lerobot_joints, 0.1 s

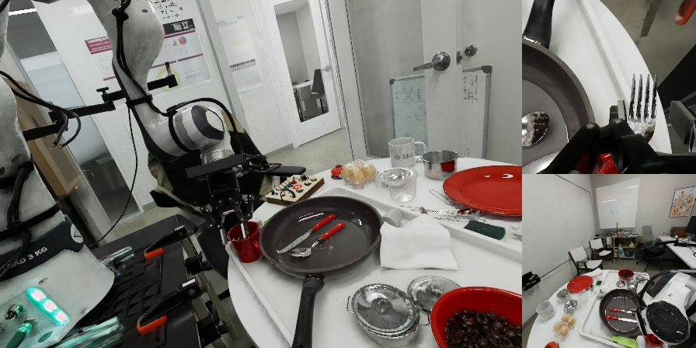R joints 40 31 -14 -143 -28 140 -17, 310 58 119, -23 -57 -79, -94 35 2, 46. Camera 241 -483 450, 30 89 -34, 87 -40 -28
{"j1.pos": 39.7, "j2.pos": 31.1, "j3.pos": -13.6, "j4.pos": -142.8, "j5.pos": -27.6, "j6.pos": 140.4, "j7.pos": -16.5, "grip.pos": 52}

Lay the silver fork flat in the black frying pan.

{"j1.pos": 39.7, "j2.pos": 32.5, "j3.pos": -14.0, "j4.pos": -141.9, "j5.pos": -28.1, "j6.pos": 141.8, "j7.pos": -15.8, "grip.pos": 7}
